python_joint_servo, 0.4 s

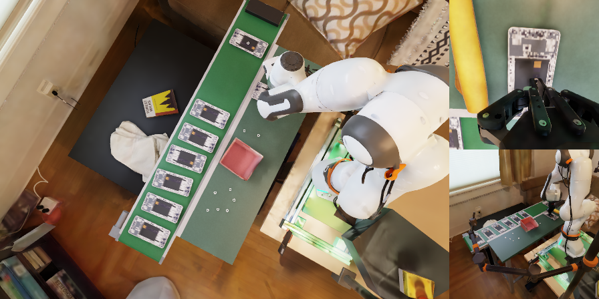R joints -10 16 -11 -151 16 166 -46, 378 -171 313, -2 1 -100, -14 99 2, 9. Camera 374 217 1407, 5 -8 -100, -85 -52 0
arm.servo_j([-0.171, 0.275, -0.200, -2.643, 0.284, 2.890, -0.796])
arm.gripper.move(0.009)

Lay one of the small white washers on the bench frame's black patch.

arm.servo_j([-0.191, 0.281, -0.189, -2.642, 0.287, 2.921, -0.810])
arm.gripper.move(0.049)
